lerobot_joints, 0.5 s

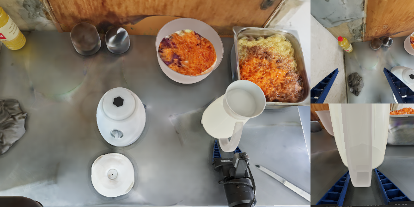R joints 25 -73 26 -82 121 41 100, 316 -515 14, 94 5 -34, 5 -100 0, 56. L joints 24 164 39 -55 -31 -71 -94, 537 219 506, 57 -8 -82, -14 -99 0, 101. Camera 156 -211 873, 35 -5 -94, -1 -100 5
{"right_j1.pos": 24.5, "right_j2.pos": -72.9, "right_j3.pos": 25.5, "right_j4.pos": -82.1, "right_j5.pos": 121.3, "right_j6.pos": 40.6, "right_j7.pos": 99.9, "right_grip.pos": 56, "left_j1.pos": 23.7, "left_j2.pos": 163.8, "left_j3.pos": 39.0, "left_j4.pos": -54.8, "left_j5.pos": -31.3, "left_j6.pos": -70.7, "left_j7.pos": -94.5, "left_grip.pos": 100}

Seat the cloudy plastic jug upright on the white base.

{"right_j1.pos": 24.0, "right_j2.pos": -72.8, "right_j3.pos": 25.6, "right_j4.pos": -82.0, "right_j5.pos": 121.3, "right_j6.pos": 40.2, "right_j7.pos": 100.0, "right_grip.pos": 51, "left_j1.pos": 23.7, "left_j2.pos": 163.8, "left_j3.pos": 39.0, "left_j4.pos": -54.8, "left_j5.pos": -31.3, "left_j6.pos": -70.7, "left_j7.pos": -94.5, "left_grip.pos": 100}
